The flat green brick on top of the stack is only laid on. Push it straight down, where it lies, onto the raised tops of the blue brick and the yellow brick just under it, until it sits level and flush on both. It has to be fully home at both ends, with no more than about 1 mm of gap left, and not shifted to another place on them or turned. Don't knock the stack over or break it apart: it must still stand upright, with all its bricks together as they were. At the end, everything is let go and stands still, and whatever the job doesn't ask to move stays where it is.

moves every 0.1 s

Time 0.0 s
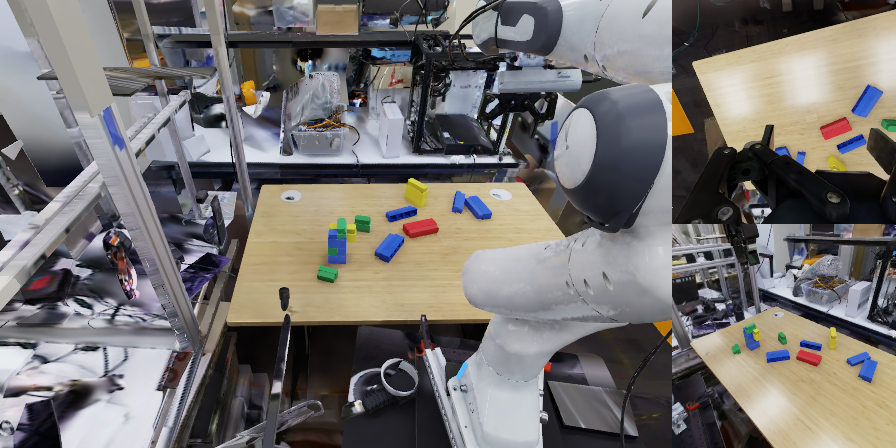C539 R598592443511599508403509524087e575533318

R490507504500500500482
R480514509500500501482
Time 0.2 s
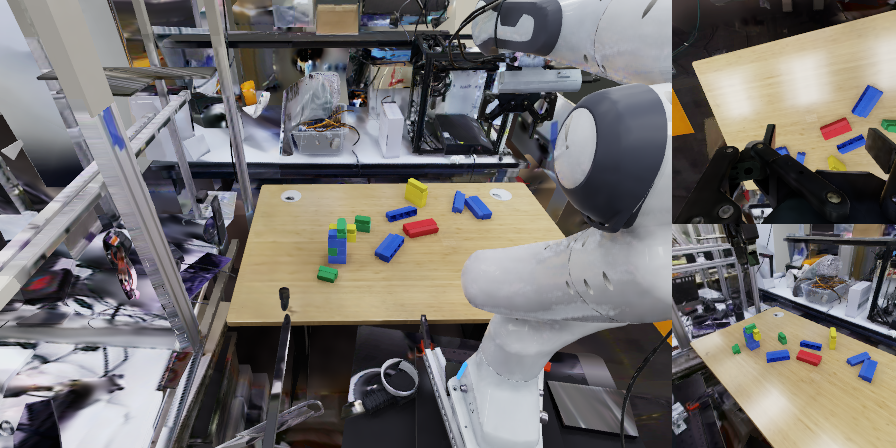C539 R598592443511599508403509524080e575533319

R469521514499500501467
R461526518499501501477
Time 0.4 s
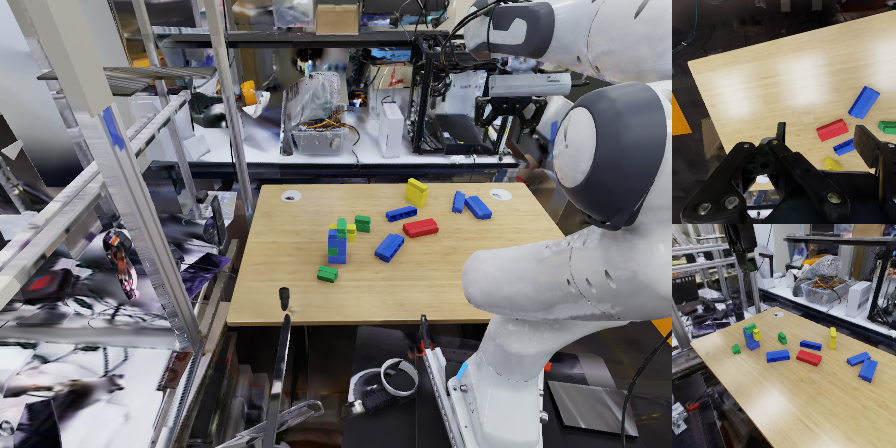C539 R593595445511599508403509523062e575533320

R459529520499501502486
R468522516500501502495
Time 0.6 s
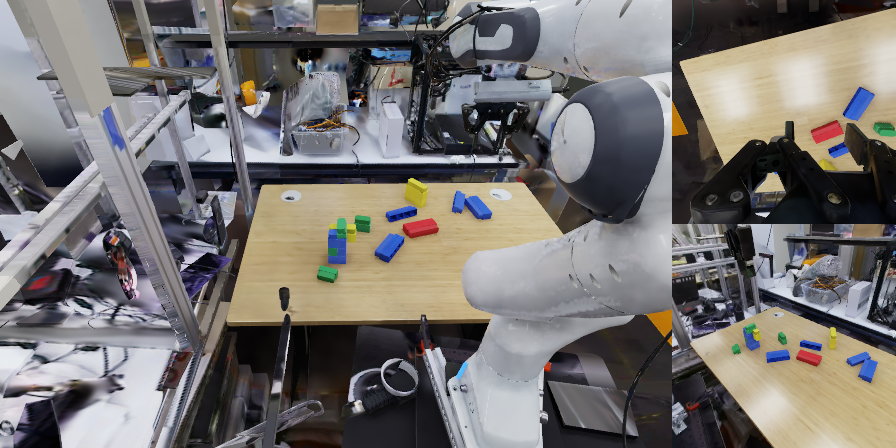C539 R588599447511599507403509523052e575532322

R469522515500501502483
R468522516500502502483
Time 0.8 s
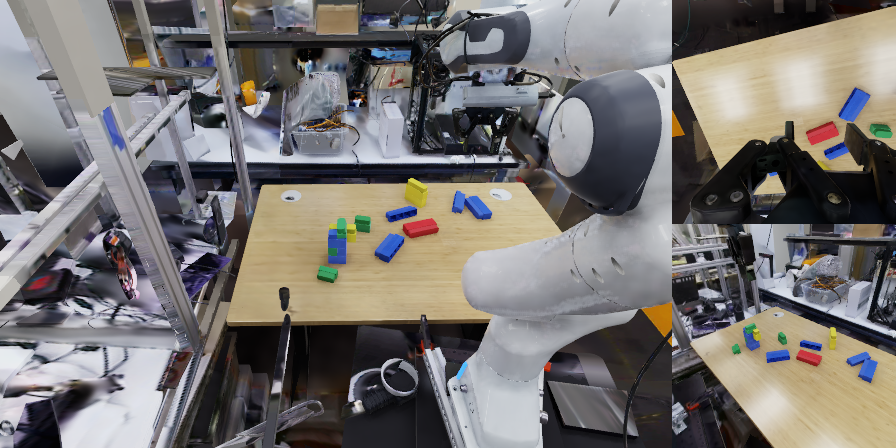C539 R584602449510599506403508522049e575531325

R463524517500502502483
R469520514500501502488
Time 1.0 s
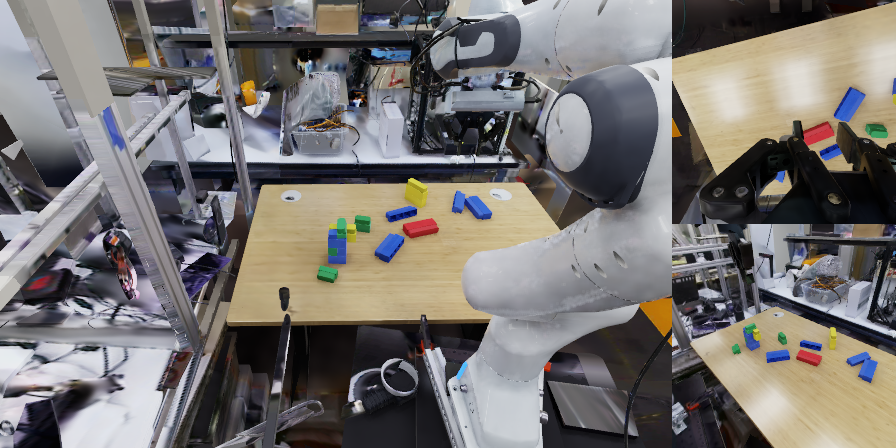C539 R579606452510599506403508523036e575530327

R468522515500501502480
R467523516500501502482
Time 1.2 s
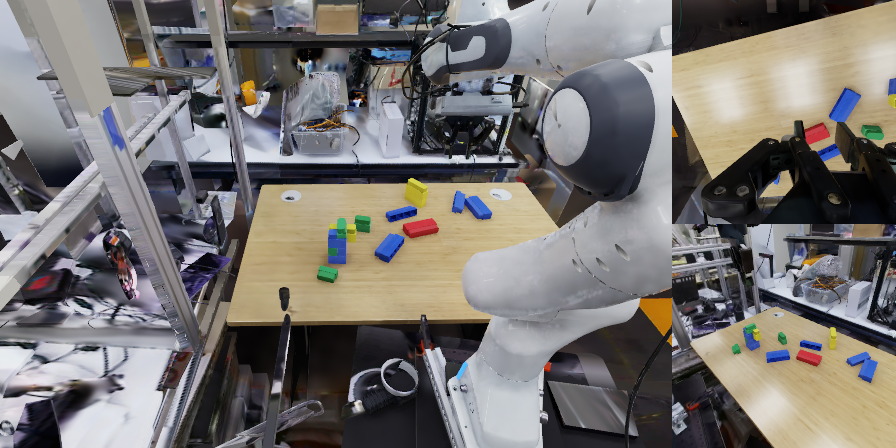C539 R575609454509599506403508522030e575530330

R463526517500502502482
R469521514500502502492
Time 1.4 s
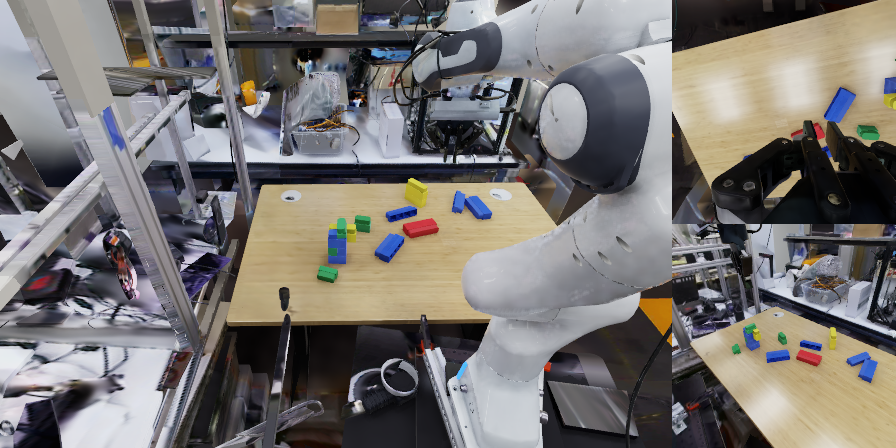C539 R570613456509599506403507522016e575529333

R468522514500502502483
R467522516500501502483
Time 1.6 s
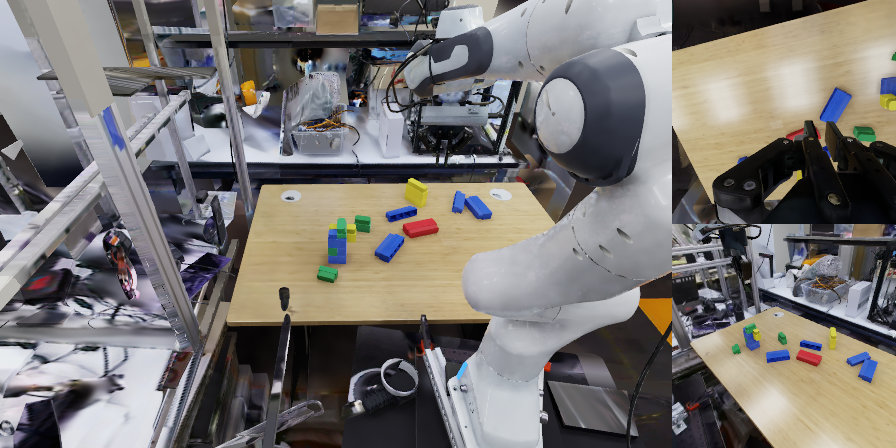C539 R567615457509599505403507522015e575529335

R463524518500501502485
R469519515500501502494
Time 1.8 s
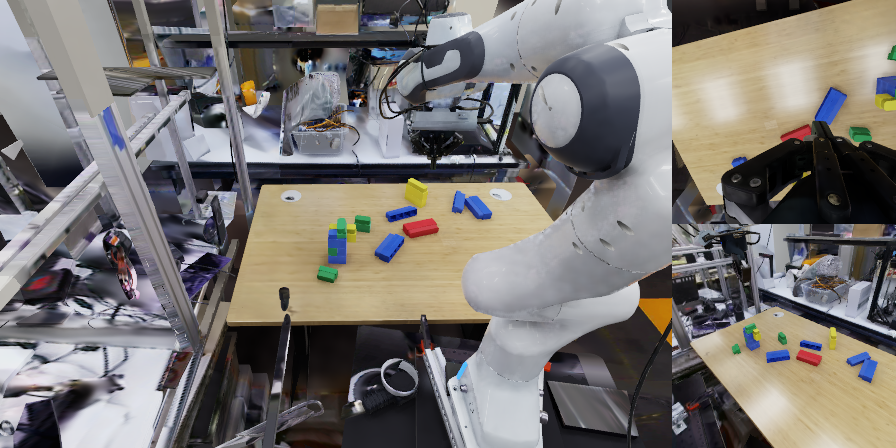C539 R562620459508600506403507522000e575528339

R467520517499502502500
R466521518499502502500
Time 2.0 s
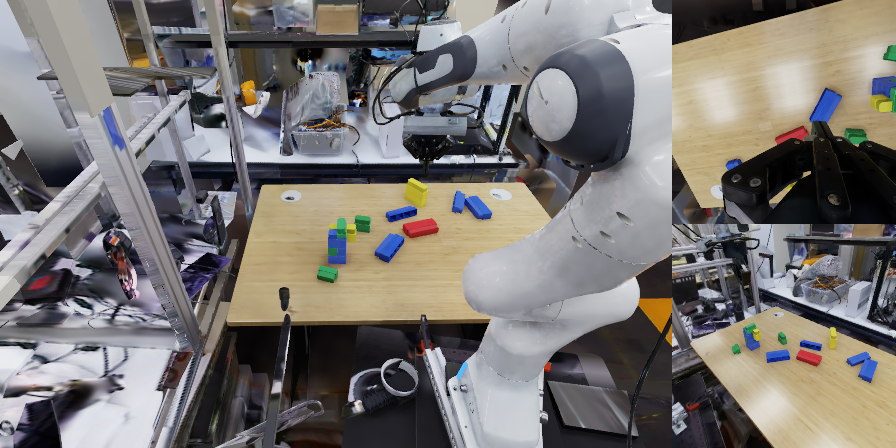C539 R558623461508600505403506522000e575528343

R462523521499502503500
R468519517
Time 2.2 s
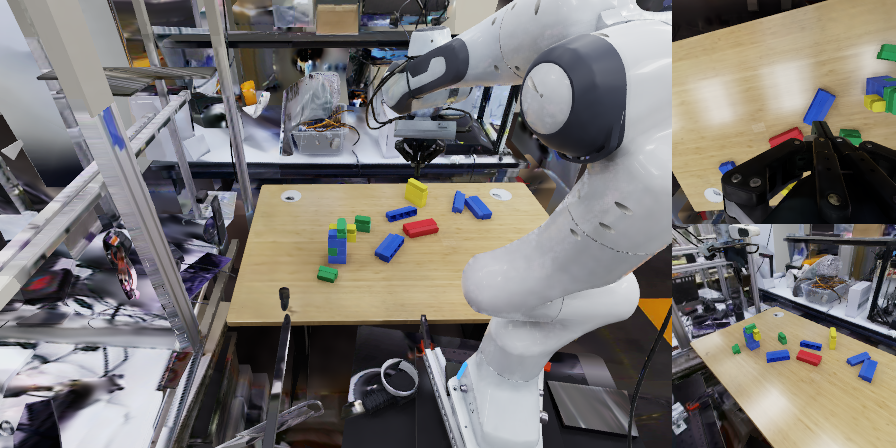C539 R553627463507600505403506523000e574528347

R468520518
R467522519
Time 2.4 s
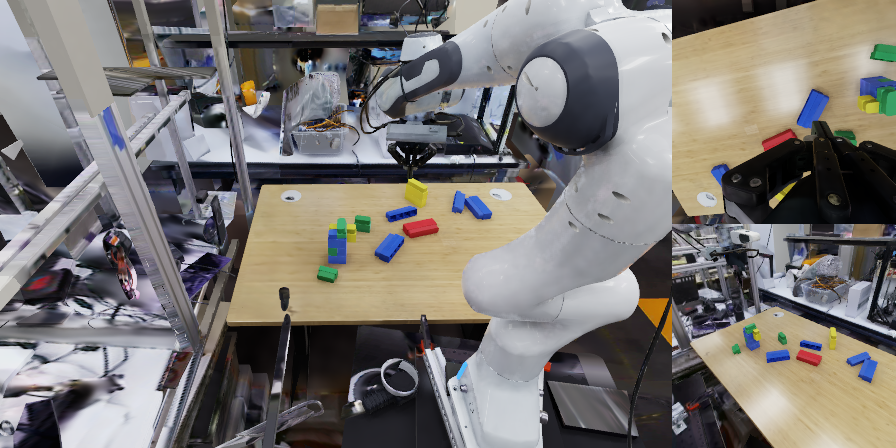C539 R549630465505600504403504523000e574528351

R464524521
R471520518499501500500
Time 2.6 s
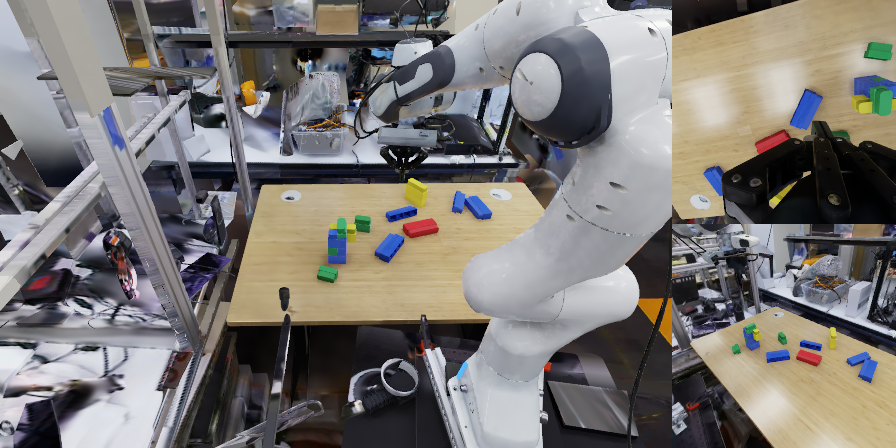C539 R544634467505600504403504523000e574528356

R470522519
R469523520499501501500
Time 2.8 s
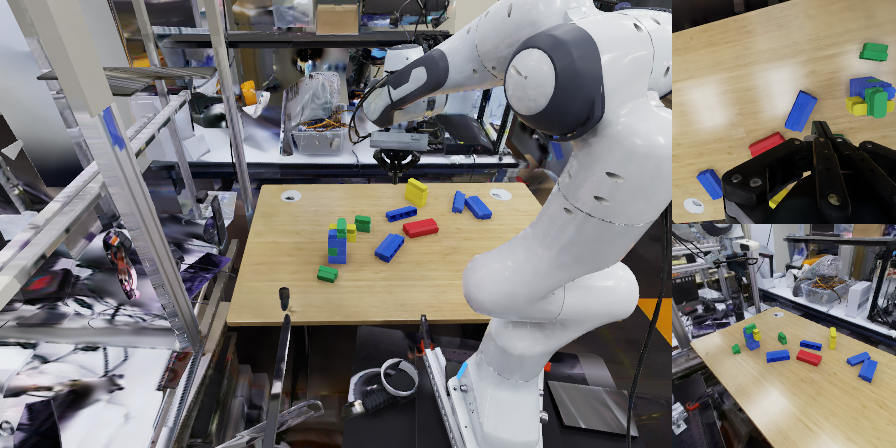C539 R540637468505600503403504523000e574529360

R465526522
R472521518
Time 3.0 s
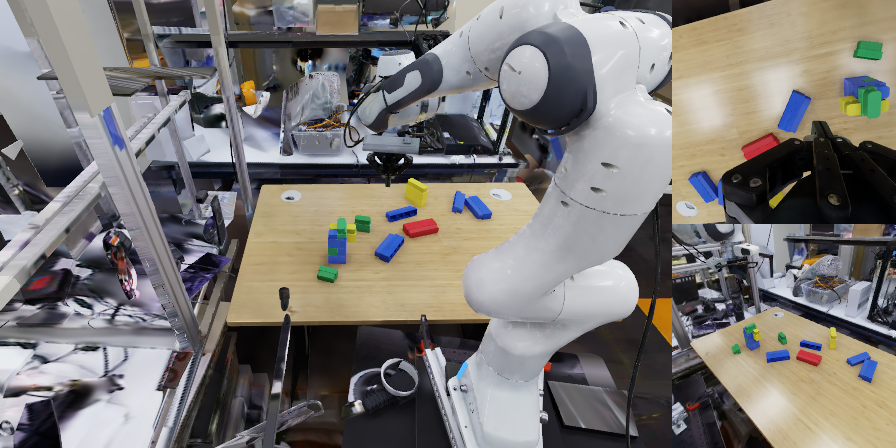C539 R536641471504600503403503523000e574530365

R471523519
R469524520500501501500
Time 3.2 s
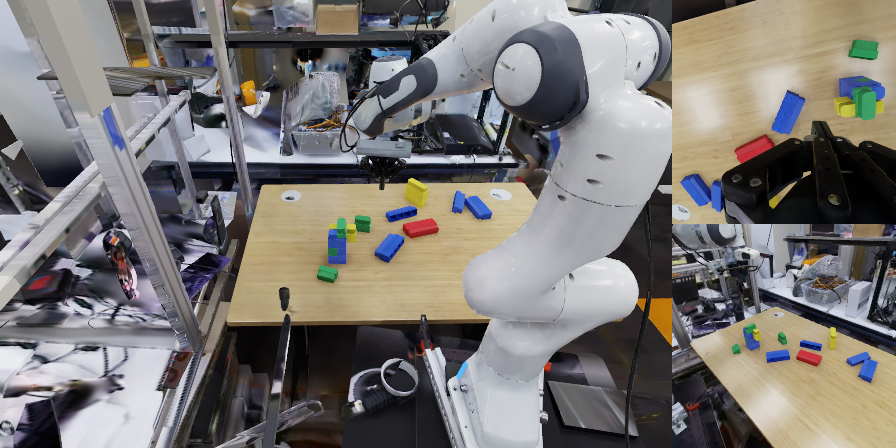C539 R532644472504600502403503523000e574531370

R465527522
R471522518
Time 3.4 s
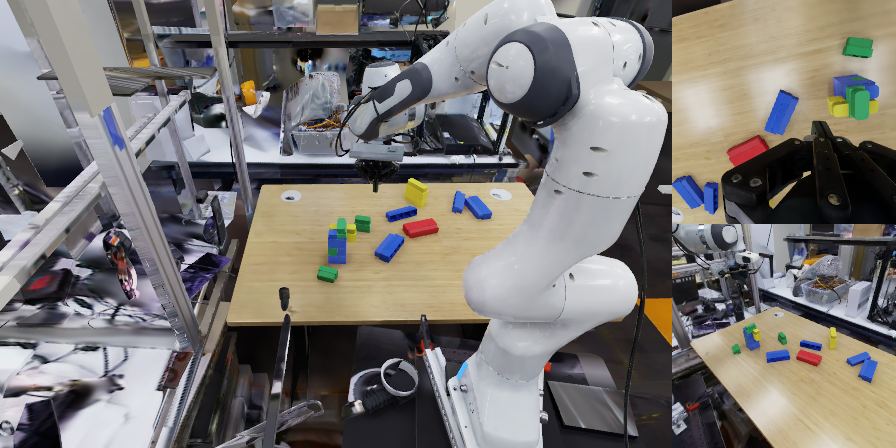C539 R529647474503600503403503523000e574532374

R470524518
R470526519499501501500
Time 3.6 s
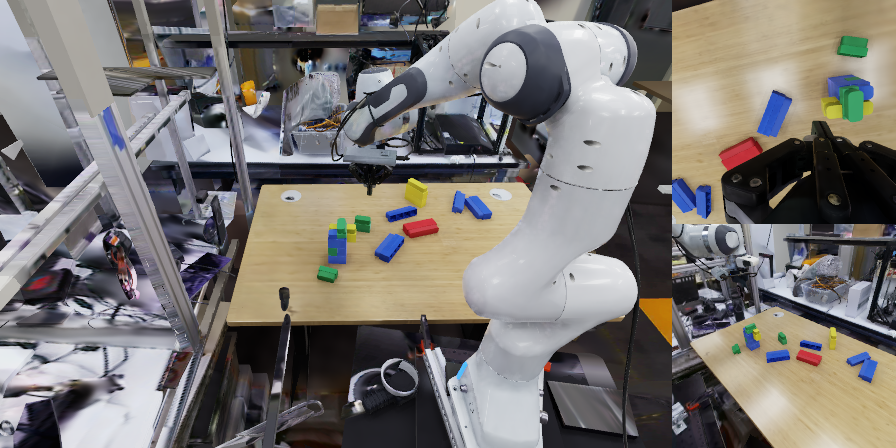C539 R524652476503600502403502523000e573535380

R466529521
R472523518
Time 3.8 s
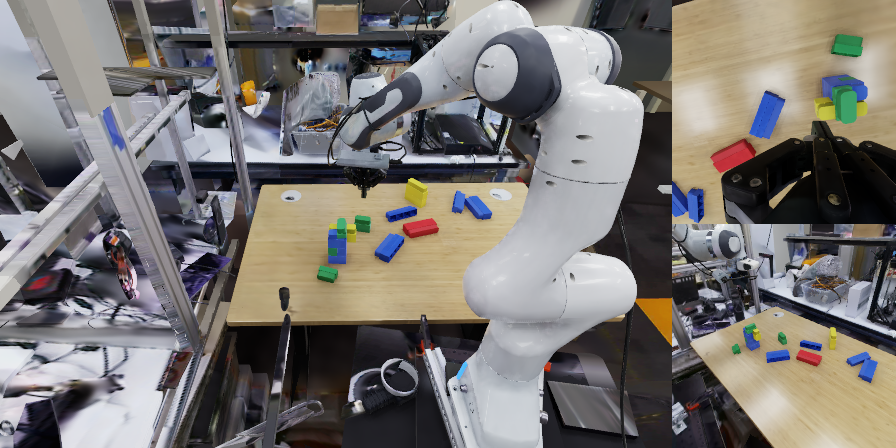C539 R520656478502600501403502523000e572537384

R471526519
R470528520500501501500
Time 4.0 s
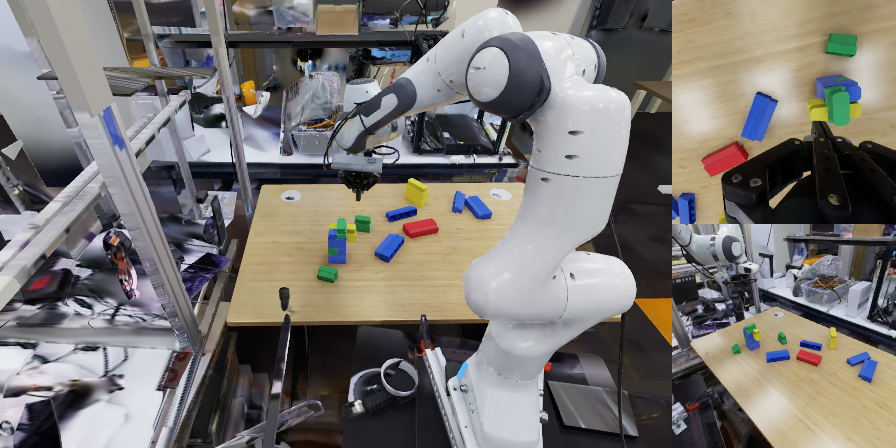C539 R516660480502600501403502522000e571540389

R468531521
R474526518
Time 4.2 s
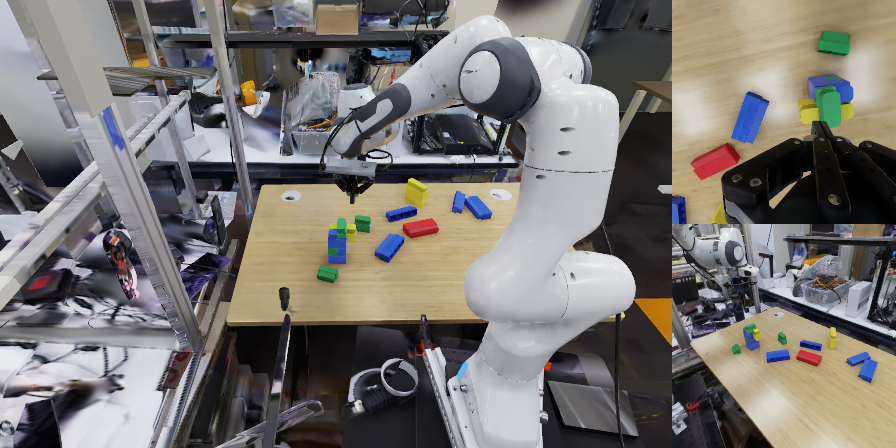C539 R511664481501600501403501522000e570542393

R476525518
R480522518500501500500
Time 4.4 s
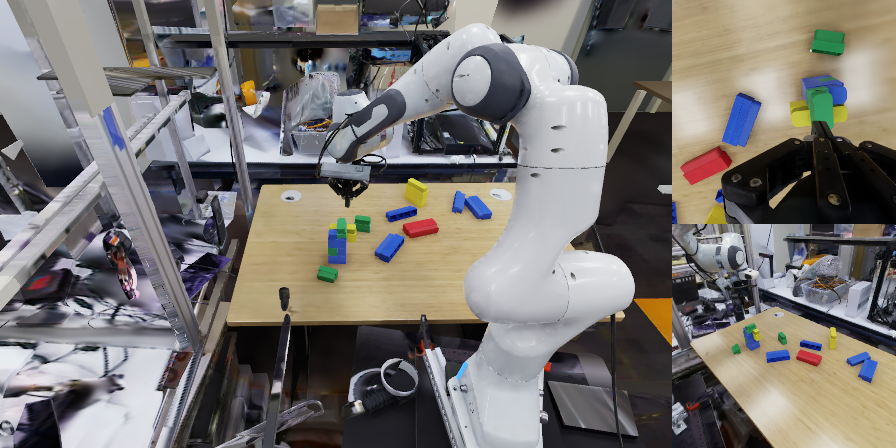C539 R508668483500600500402500522000e569545397

R482520517
R484518516
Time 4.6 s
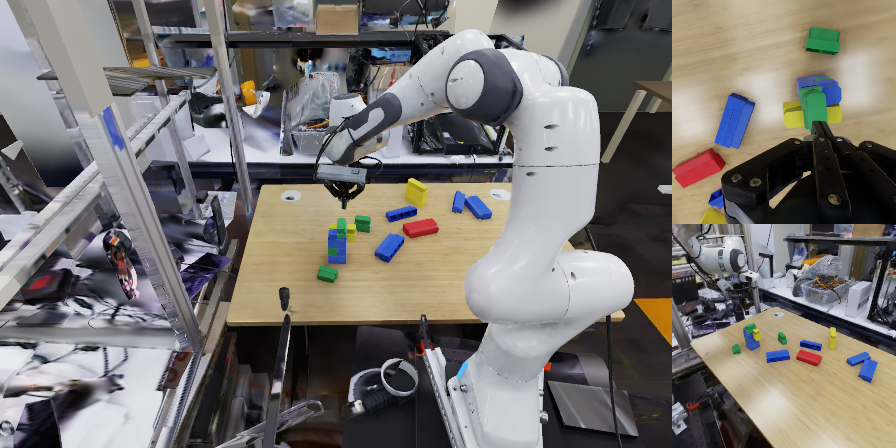C539 R506671484500600499402500522000e568548400

R487514514
R489512512
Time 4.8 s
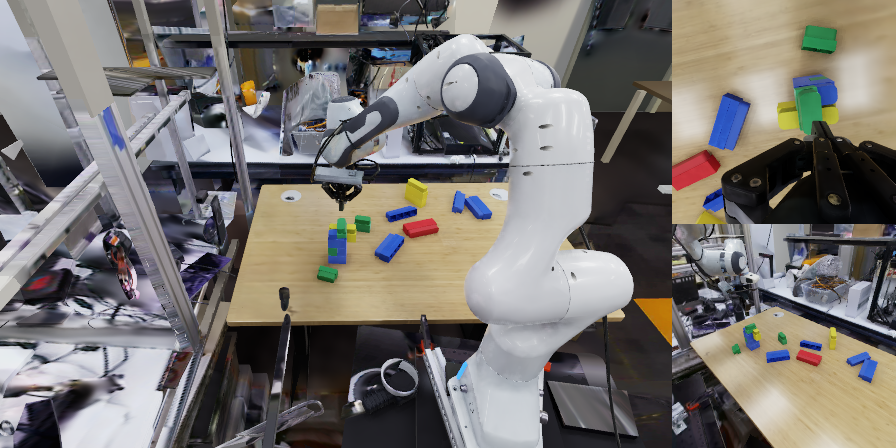C539 R504673485500600499402500522000e567550402

R491509511
R493508510
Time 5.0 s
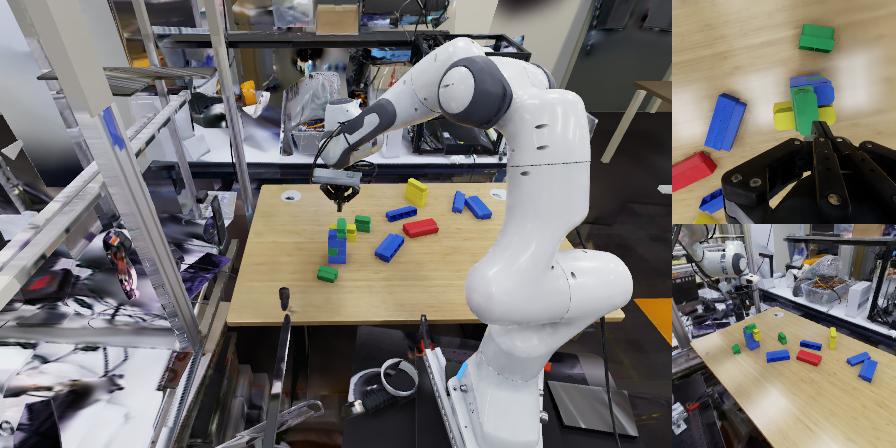C539 R502674486500600499402500522000e566551403

R494508510501502500500
R494508510
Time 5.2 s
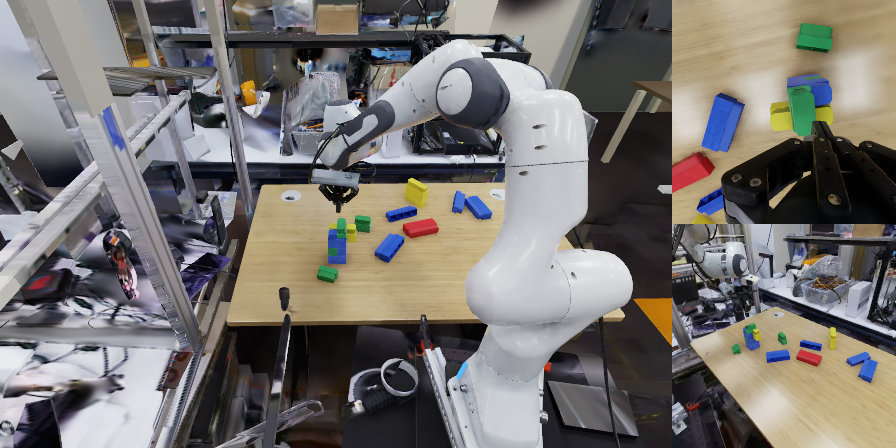C539 R502675486499600499403500522000e566552404

R494508510
R495506509
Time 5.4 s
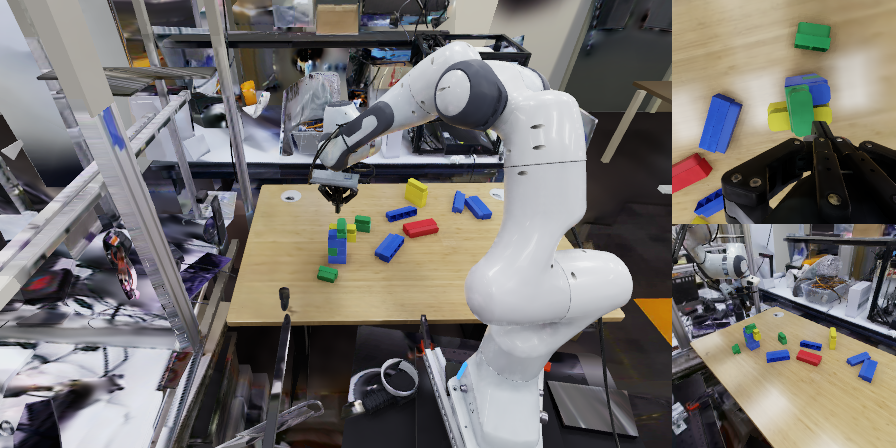C539 R501676487499600498403499523000e566553405

R496504508
R498502507
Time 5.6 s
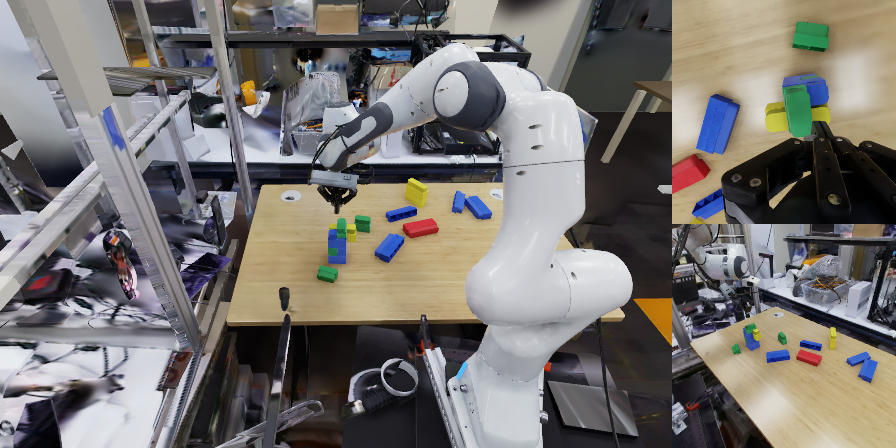C539 R500677487499600498403499523000e566554406

R499501506
R500500506
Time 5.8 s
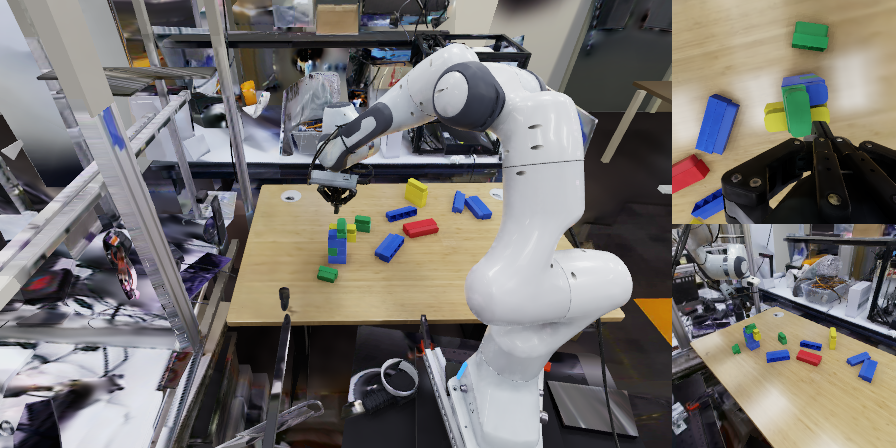C539 R500677487499600498403499523000e566554406

R500500506
R500500505
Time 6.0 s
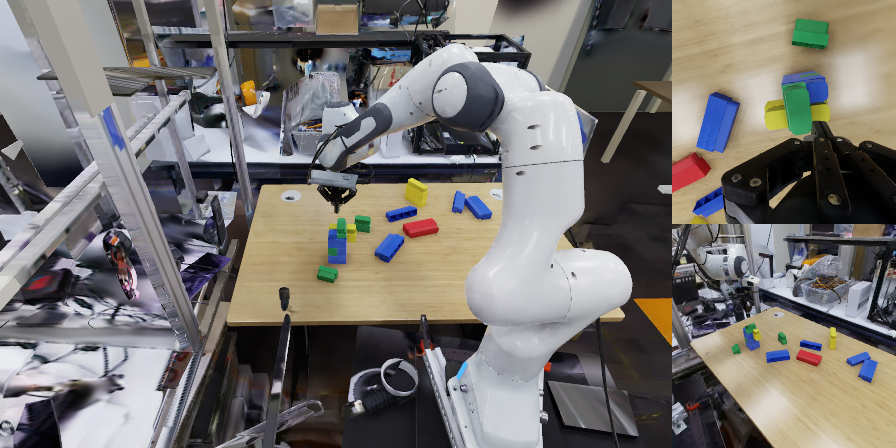C539 R500677488499600499403499523000e565554406

R500500503
hold
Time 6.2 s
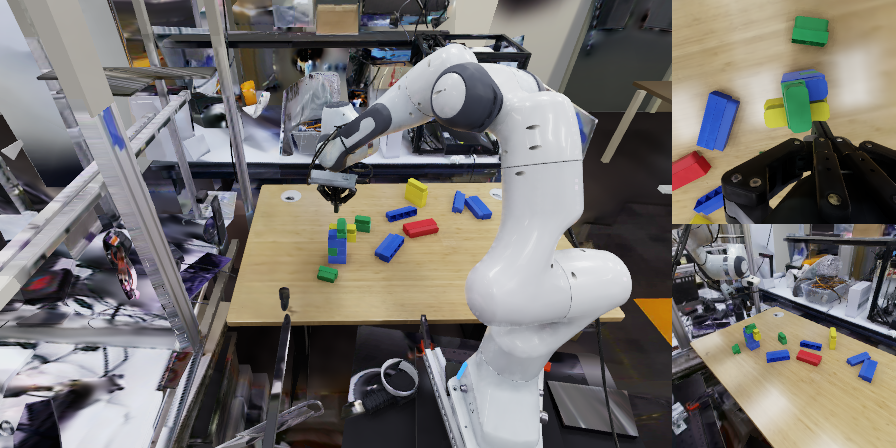C539 R500677489500600500403500524000e565554406

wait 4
R505502496
R510505493
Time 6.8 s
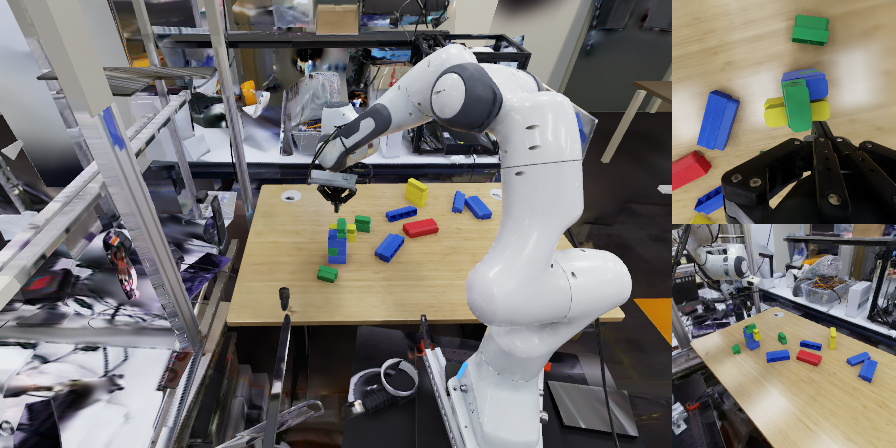C539 R500677489500600500403500524000e565555406

R513512491
R515518489
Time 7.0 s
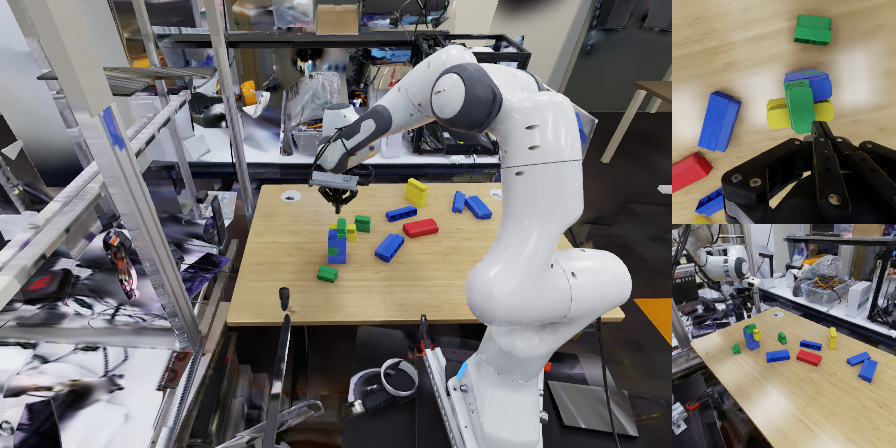C539 R501678489500600500403500524000e565555406

R513519490
R509518492
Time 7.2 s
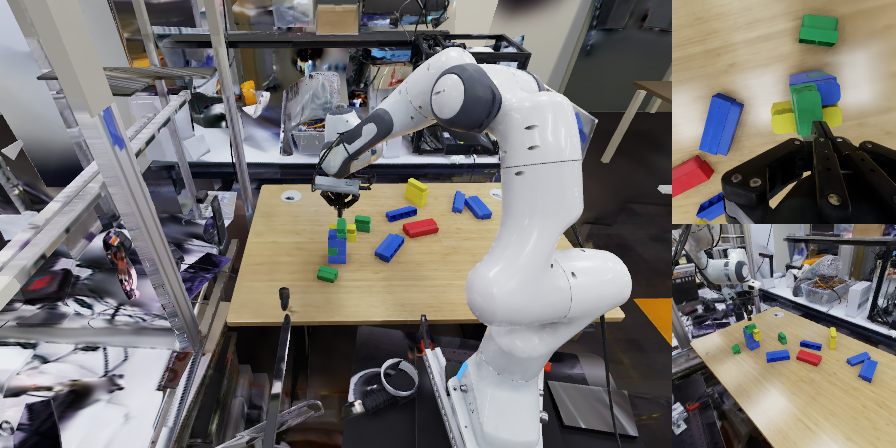C539 R503682487500600500403500524000e565555406

R506517494
R504516495
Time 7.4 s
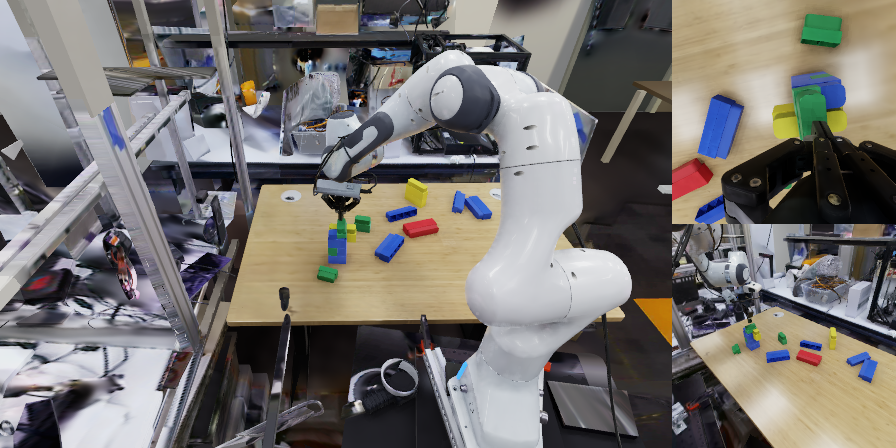C539 R504684487500600500403500524000e565556407

R504513495
R503510496
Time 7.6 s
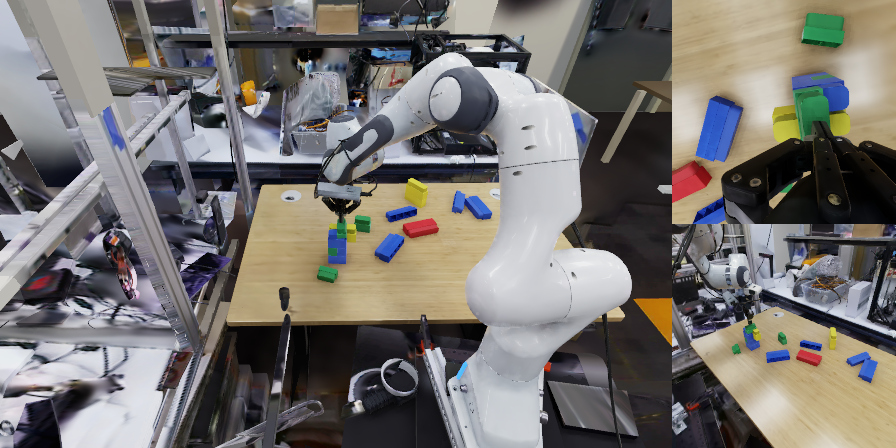C539 R504687487500600500403500524000e565557408

R505507495
R506506495
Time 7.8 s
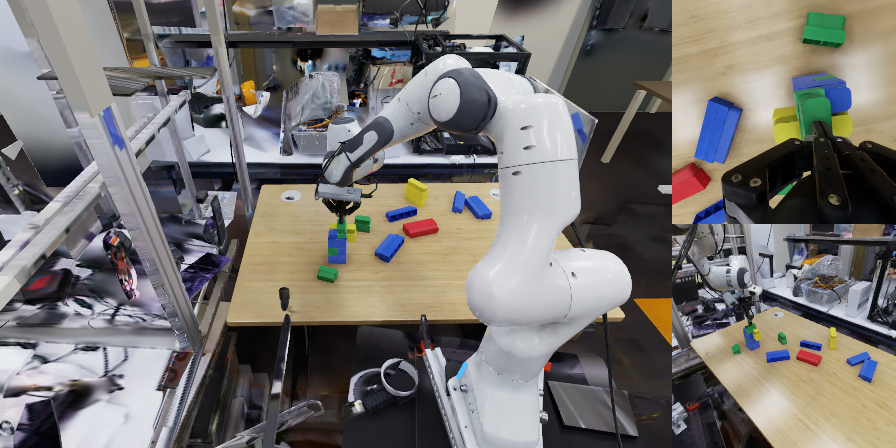C539 R504688487500600500403500524000e565557408

R507506494
R508506493
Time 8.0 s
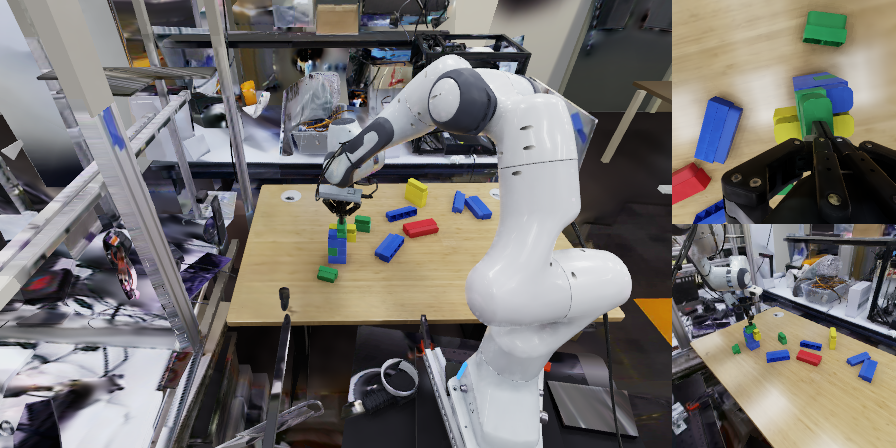C539 R504688487500600500403500524000e565557408

R508507492
R509509491
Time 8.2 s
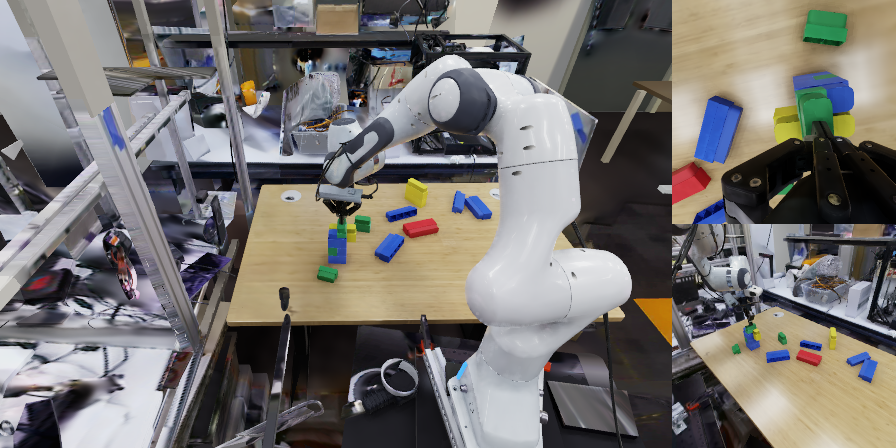C539 R505688487500600500403500524000e565557408

R509510490
R509511490
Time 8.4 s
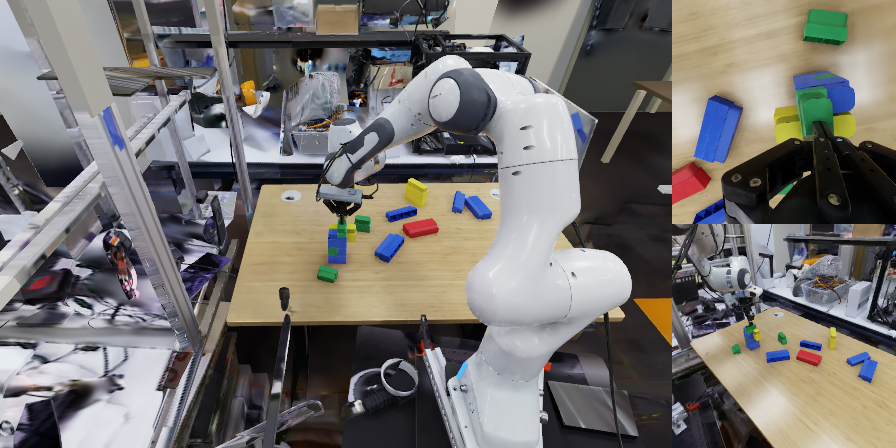C539 R505688487500600501403500524000e565557408

R508511490
R508510490
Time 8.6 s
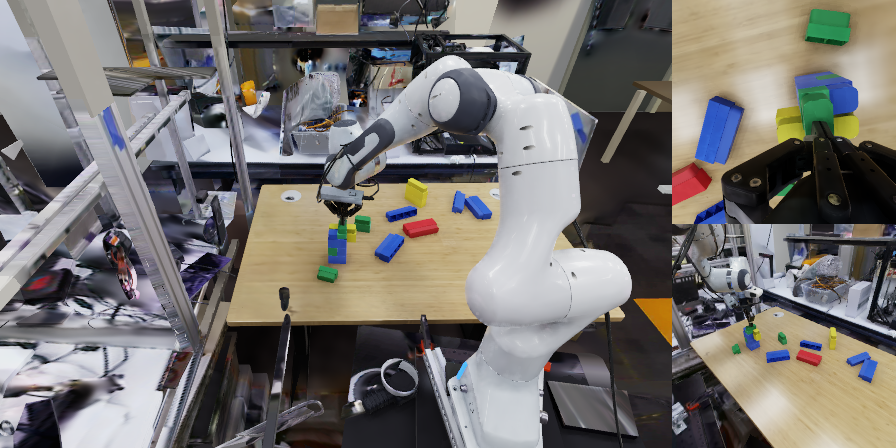C539 R505689487500600500403500524000e565557408

R506508491
R505506492
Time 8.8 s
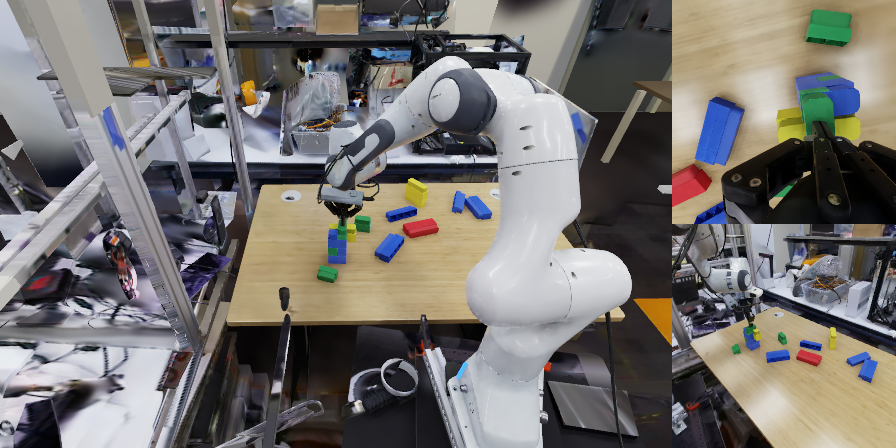C539 R506690487500600500403500524000e565557408

R505506492
R505506492
R505506492
R505506492
R505506492
R505506492
R505506492
R505506492
R505506492
R505497492
R505488492
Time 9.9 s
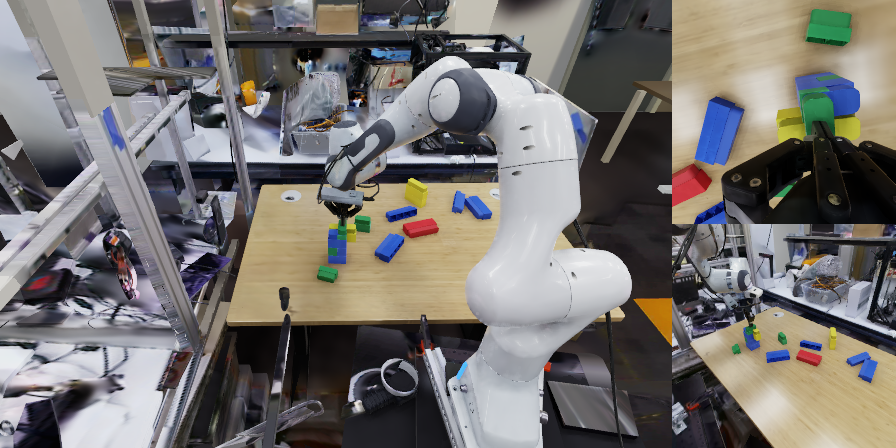C539 R506690487500600501403500524000e565557408

R505474492499500500535
R505461492499500500535
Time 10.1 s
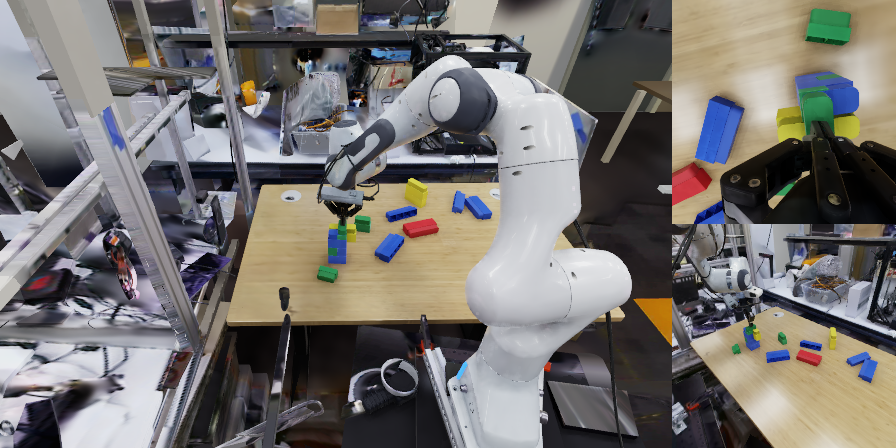C539 R506688487500600501403499524006e565556408

R505451491499500500540
R506447489498500500540
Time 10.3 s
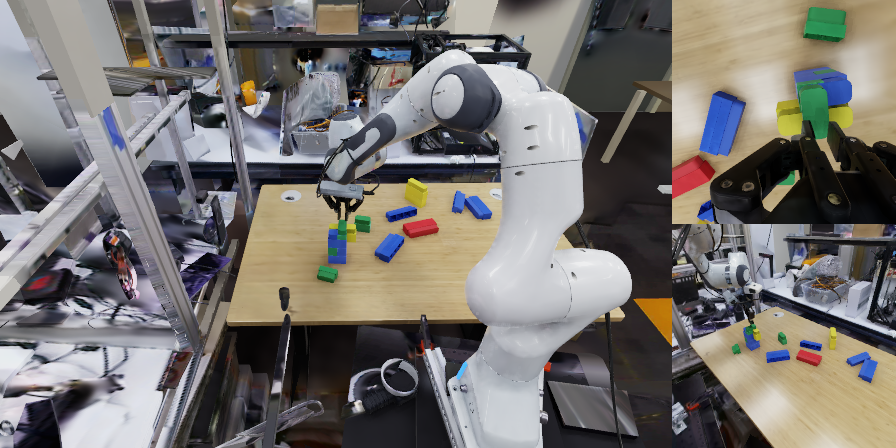C539 R505683488500600502403499524024e566554406

R506453487497499500540
R506460486497499500540
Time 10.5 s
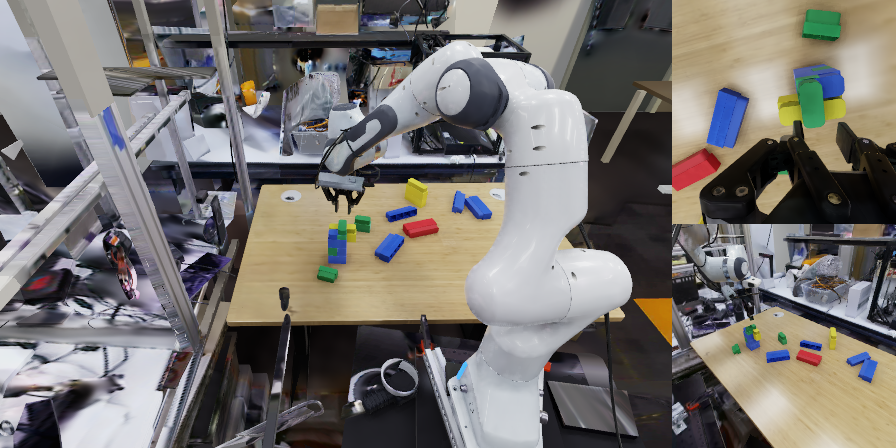C539 R505676488500600503403500525041e566551403

R506471486497498500540
R505479486497498501540
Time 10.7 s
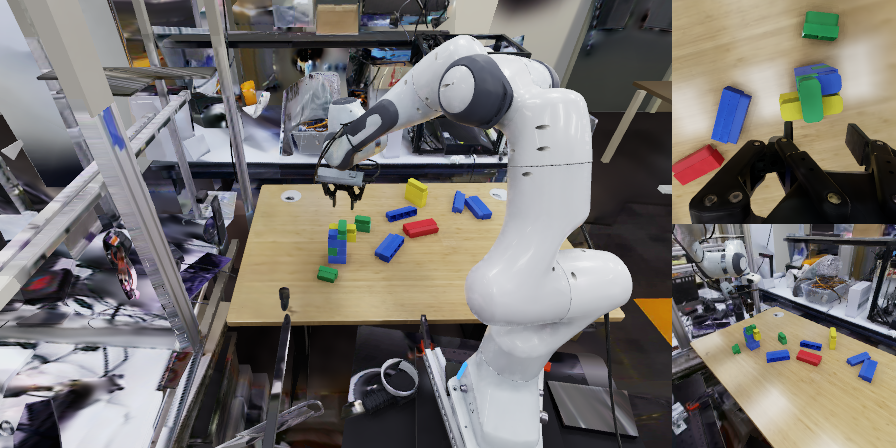C539 R506673488501600503403500525058e567550401

R505486487496498501533
R505489487496498501525
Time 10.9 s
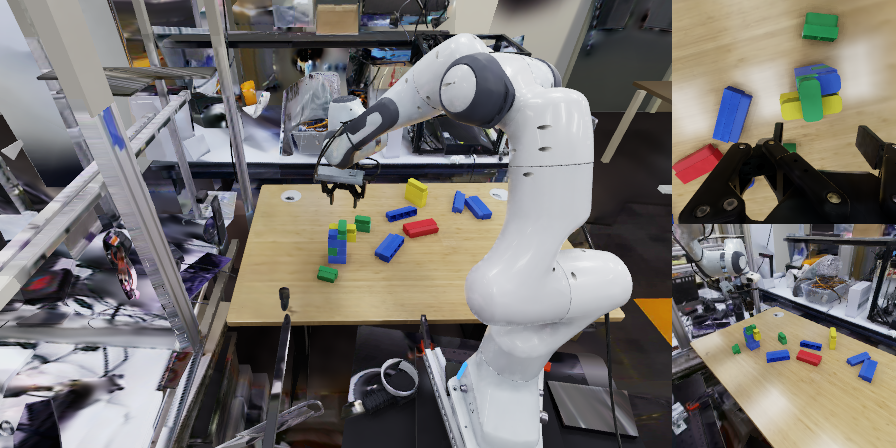C539 R506672488501600503403500525075e567549401

R505491488496498501516
R504491488496498501508
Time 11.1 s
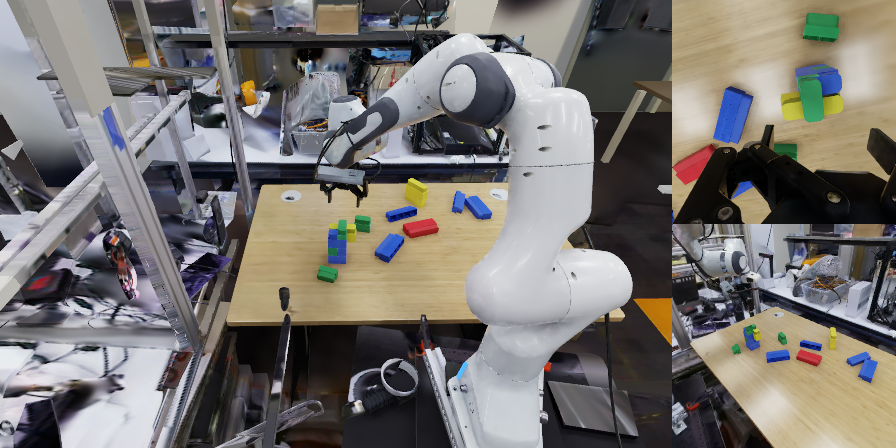C539 R506672488501600503403500526087e567549401

R503491488497498501500
R503491488497497501500
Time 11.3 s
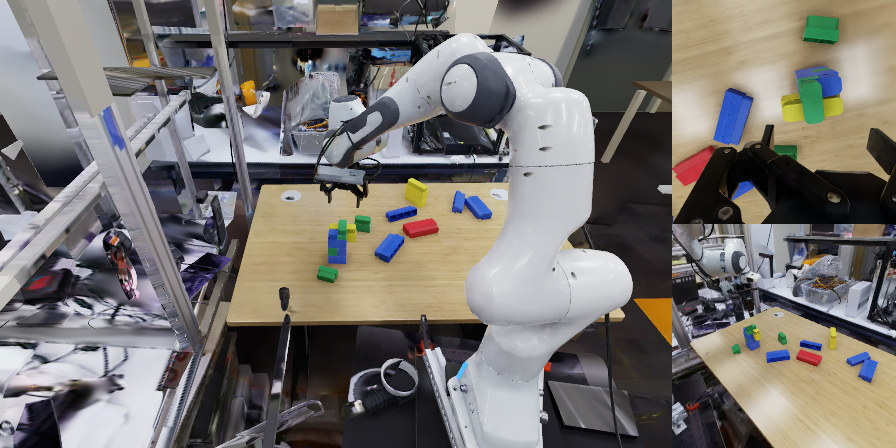C539 R506672487500600502403500525087e567549401

R503491490497498501500
R503493493
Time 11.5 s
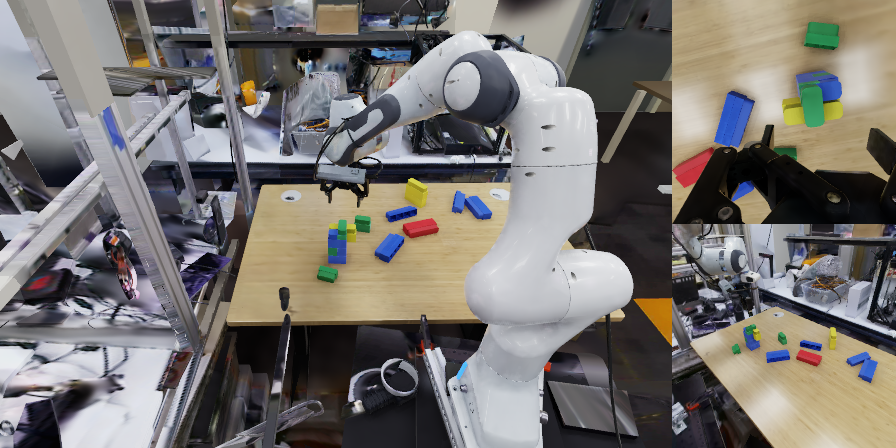C539 R506670485500600500403500524087e568548400

R502496497
hold
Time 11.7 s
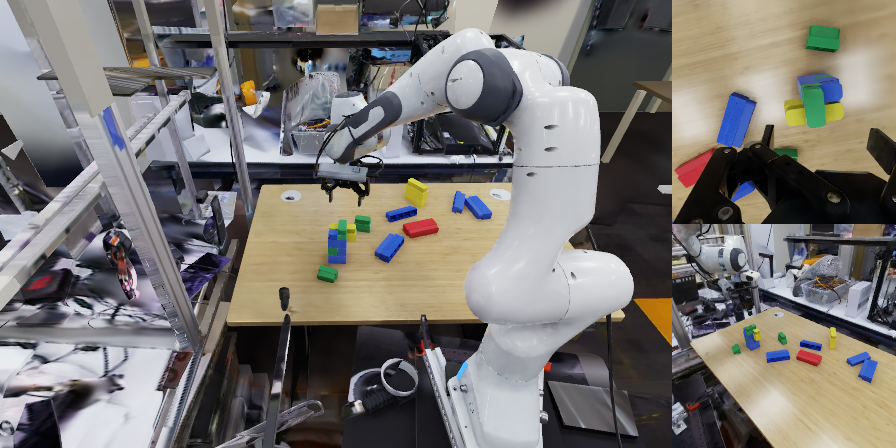C539 R507669485500600500403500524087e568547399

hold
R499503501
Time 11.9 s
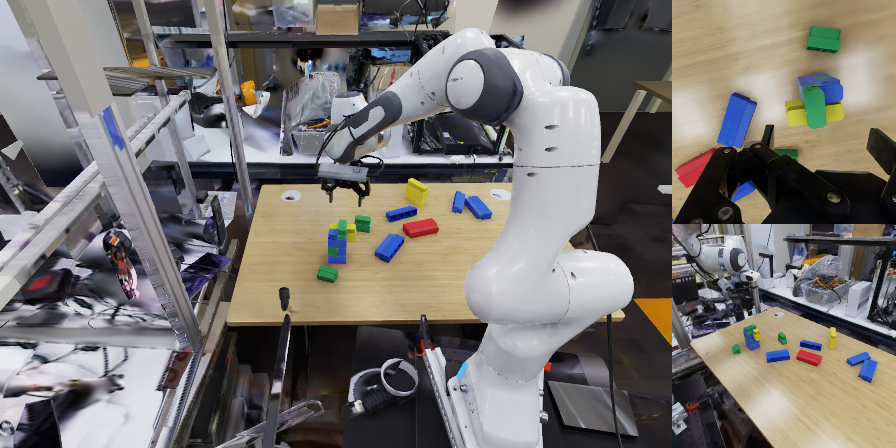C539 R507669484500600499403500523087e568547399

R499502501
R499502502
R499501502
R499501502
R499501502
R499501502
R499501502
R499501502
R499501502
R499501502
R499501502
R498501502
R498501502
R498501502
R498501502
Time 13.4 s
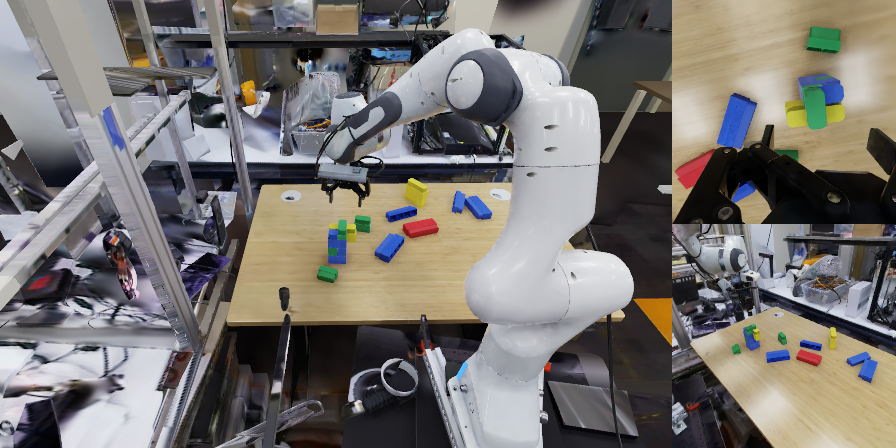C539 R507670484500600499403500524087e568547399

R499500502
hold
